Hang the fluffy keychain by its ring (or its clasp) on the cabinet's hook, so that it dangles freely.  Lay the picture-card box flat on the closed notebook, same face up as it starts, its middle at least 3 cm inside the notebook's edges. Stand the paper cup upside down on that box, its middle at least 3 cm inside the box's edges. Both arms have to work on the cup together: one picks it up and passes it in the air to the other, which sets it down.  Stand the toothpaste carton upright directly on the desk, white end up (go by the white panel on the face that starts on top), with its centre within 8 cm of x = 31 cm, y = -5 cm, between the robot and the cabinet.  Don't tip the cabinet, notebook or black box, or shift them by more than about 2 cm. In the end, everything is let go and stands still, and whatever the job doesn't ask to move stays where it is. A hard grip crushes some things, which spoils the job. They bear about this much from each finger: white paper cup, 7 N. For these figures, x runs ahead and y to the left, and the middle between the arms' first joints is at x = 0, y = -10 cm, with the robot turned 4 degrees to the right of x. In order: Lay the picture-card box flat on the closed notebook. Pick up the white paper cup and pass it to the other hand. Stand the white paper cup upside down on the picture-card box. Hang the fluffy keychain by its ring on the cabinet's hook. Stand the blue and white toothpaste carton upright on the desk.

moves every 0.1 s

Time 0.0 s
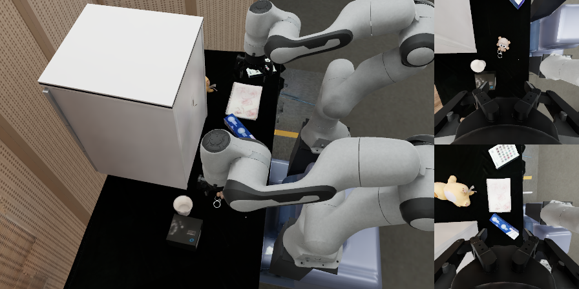C559 R532754482501600501597499474085e646669451 L500756358505600499597495478085e611669331

R501503509499499500460 L505503514501499500460
R503507517498498500460 L509507528501498500460
R504510526498497500460 L514510541502497500460
R504511525498497500460 L514511538502497500460
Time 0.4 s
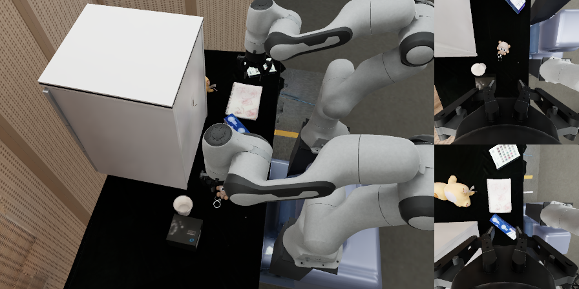C559 R533754485500600499597500476046e646669452 L502757364504600499597495478048e611669331

R505514528499497499460 L515513540503497500460
R505517529499496499460 L516515541503496500460
R505519532499496498474 L517516544503495500471
R504517527499497498489 L514514537503496500486
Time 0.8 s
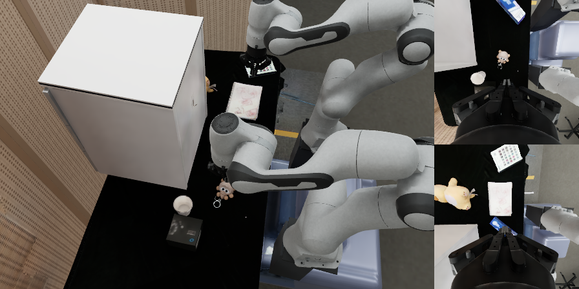C559 R534756492499600497598500478002e645669453 L506759376504600501598496480002e611669330

R504517528499497498500 L514515538503496500500
R503517529499496498500 L514515540503495500500
R504518532499496498500 L516517544503495500500
R503515528499496498499 L514516537502496499500
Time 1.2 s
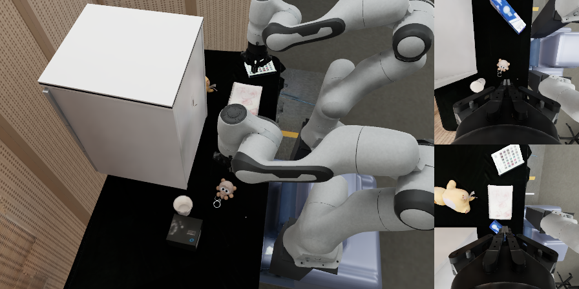C559 R536759499499600495598500480001e642667454 L510761387502600504598499483001e611669330

R503515529499496498499 L513517539502496498499
R503515531499496498499 L513518541503495498499
R503515534499496498499 L514520546503495498499
R503513530499497498499 L512519539502496498499
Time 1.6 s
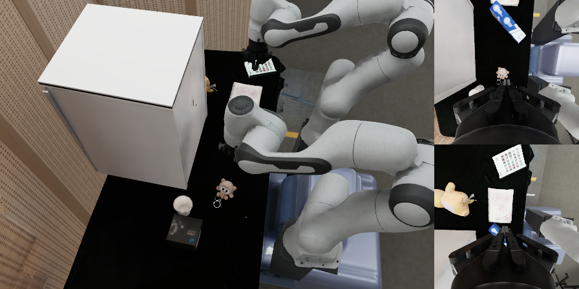C559 R537763506499600493599500483001e640666456 L514763398501600506599500485001e610668331

R503513531499496498499 L513519540502496497499
R503514532499496498499 L513518543502496497499
R503515534499496498499 L514518548503495497499
R503513530499497497499 L511516542502496497499
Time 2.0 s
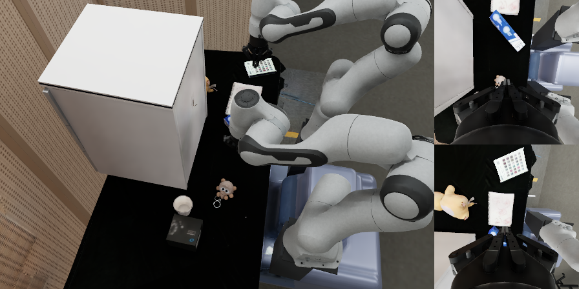C559 R538765513498600490599500486001e636665458 L518767409500600508599501488001e606666332

R503514531499496497499 L512516544502496497499
R503514533499496497499 L512516546502496497499
R504516535499495497499 L514516551503495497499
R504514531500496497499 L512515543503496497499
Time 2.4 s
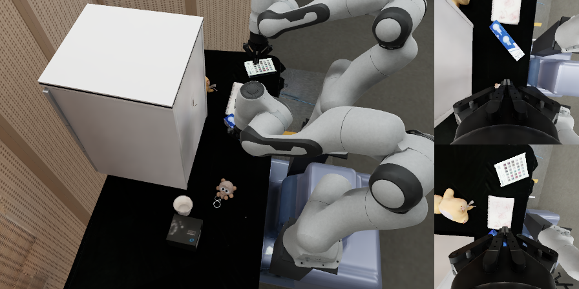C559 R539768520499599488599500489001e631663461 L522770420499599510600502490001e602664336

R504515531499496497499 L513516544503496496499
R504515532499496498499 L513516546503496496499
R504515535499496498499 L515517551503495496499
R503514530499497498499 L513516544502496496499
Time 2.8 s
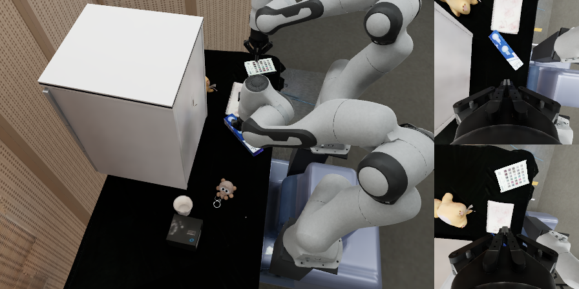C559 R541770527500599487600499492001e626662464 L525772431499599512600502493001e597663340

R503514530498497498499 L514517546502496496499
R502515530498497498499 L514517547503496496499
R502516532497496499499 L515517551503495497499
R501514526497497499499 L513516543502496497499
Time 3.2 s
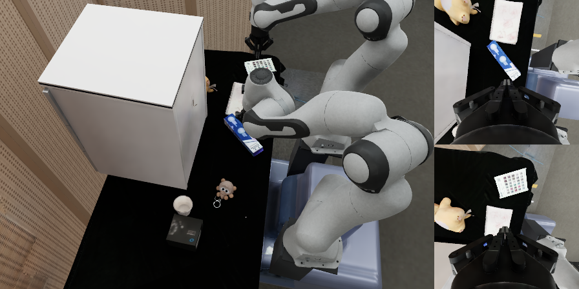C559 R543773535501599486600498495001e621662467 L529775443499599515600502496001e591662345

R500515527497497499499 L513517543502497497499
R500515528497497499499 L511517544501497498499
R500516531497497499499 L511518548501496498499
R500515527497498499499 L510517542501497498499
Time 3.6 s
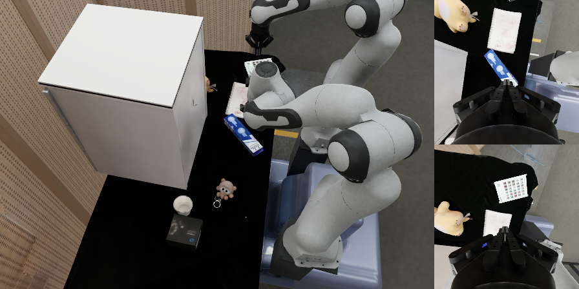C559 R544775542502599484600498498001e615661471 L534777454498599517600502499001e584662351

R500515528497498499499 L510518544502497497499
R501516529497497499499 L509518545502497497499
R502516531496497499499 L510519549502496498499
R502515527497497499499 L509517542501497497499
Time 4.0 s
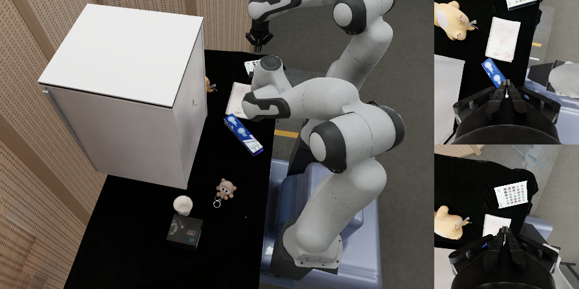C559 R545778549502598482600498501001e608662474 L537780465497598519600503501001e575662357

R502515528497497499499 L511517544502497497499
R502515528496497499499 L512518546502497497499
R503516530496497499499 L514519550503496497499
R503514526496497498499 L514518544502497497499
